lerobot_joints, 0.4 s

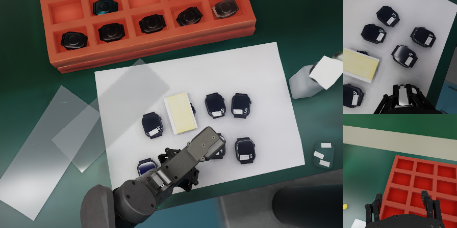R joints -5 17 22 -116 -8 56 48, 469 -319 211, 78 25 -58, 29 -96 -2, 72. L joints 68 50 -32 -112 -9 4 -52, 173 349 43, 26 -49 -83, -88 -47 1, 15. Camera 120 403 768, 21 -5 -98, -20 -98 1
{"right_j1.pos": -5.4, "right_j2.pos": 17.0, "right_j3.pos": 22.1, "right_j4.pos": -115.5, "right_j5.pos": -8.4, "right_j6.pos": 55.7, "right_j7.pos": 48.2, "right_grip.pos": 100, "left_j1.pos": 67.6, "left_j2.pos": 49.9, "left_j3.pos": -31.9, "left_j4.pos": -112.5, "left_j5.pos": -9.3, "left_j6.pos": 3.8, "left_j7.pos": -52.1, "left_grip.pos": 20}

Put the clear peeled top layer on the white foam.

{"right_j1.pos": -5.4, "right_j2.pos": 17.0, "right_j3.pos": 22.1, "right_j4.pos": -115.5, "right_j5.pos": -8.4, "right_j6.pos": 55.7, "right_j7.pos": 48.2, "right_grip.pos": 100, "left_j1.pos": 66.5, "left_j2.pos": 50.4, "left_j3.pos": -30.0, "left_j4.pos": -112.4, "left_j5.pos": -8.9, "left_j6.pos": 4.5, "left_j7.pos": -51.0, "left_grip.pos": 19}
